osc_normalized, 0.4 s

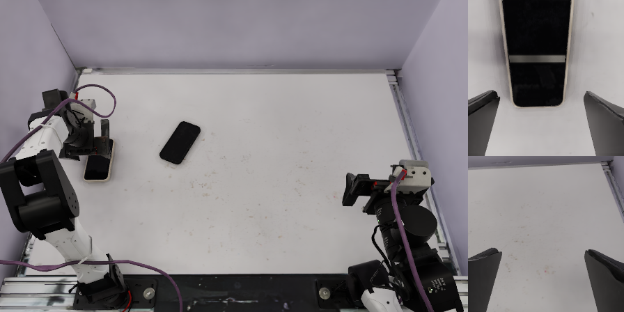R 194 -295 266, 99 -2 -14, -3 -100 -5, 86. L 375 417 69, 38 0 -92, 6 -100 3, 86. Camera -153 1 944, 51 0 -86, 0 -100 -1

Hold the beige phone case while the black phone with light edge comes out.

[0.000, 0.000, 0.000, 0.000, 0.000, 0.000, -1.00, -0.008, 0.006, -0.071, -0.004, 0.005, 0.005, -1.00]
